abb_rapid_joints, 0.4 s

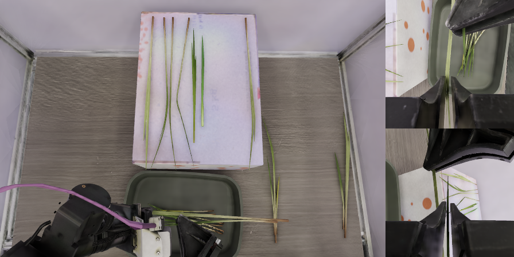R joints 64 62 51 0 10 -62, 215 12 310, 57 80 -17, 45 -13 88, 5. L joints -32 82 95 -69 33 49, 234 79 289, 11 -70 -71, -99 -3 -12, 6. Camera 298 -5 851, 21 -2 -98, -1 -100 2
T_ROB_R: MoveAbsJ [64.3,61.9,51.4,0.3,10.2,-61.8], vmax, fine, tool0;
T_ROB_R: g_MoveTo 5.4;
T_ROB_L: MoveAbsJ [-31.8,81.9,94.8,-69.3,32.6,49.1], vmax, fine, tool0;
T_ROB_L: g_MoveTo 5.7;

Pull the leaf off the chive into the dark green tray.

T_ROB_R: MoveAbsJ [68.5,59.4,53.2,-5.3,12.7,-57.0], vmax, fine, tool0;
T_ROB_R: g_MoveTo 1.2;
T_ROB_L: MoveAbsJ [-32.1,82.3,95.2,-68.9,32.3,48.1], vmax, fine, tool0;
T_ROB_L: g_MoveTo 1.9;
